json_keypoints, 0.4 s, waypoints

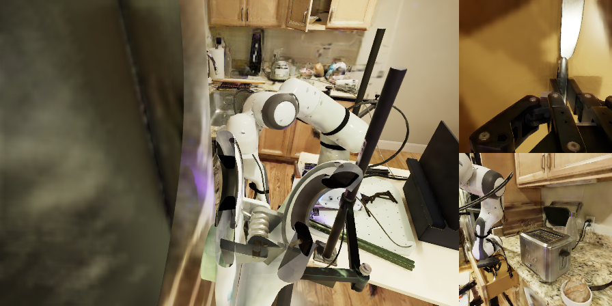R 274 427 -166, 12 -1 -99, -94 32 -12, 15. Camera 118 853 759, 30 -77 -57, -93 -36 0
{"arm": {"points": [260.1, 428.2, -46.7, 291.0, 421.7, -163.8, 257.9, 432.8, -167.9]}}

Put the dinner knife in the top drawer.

{"arm": {"points": [260.7, 426.3, -43.5, 285.9, 422.2, -161.2, 267.1, 428.4, -163.8]}}
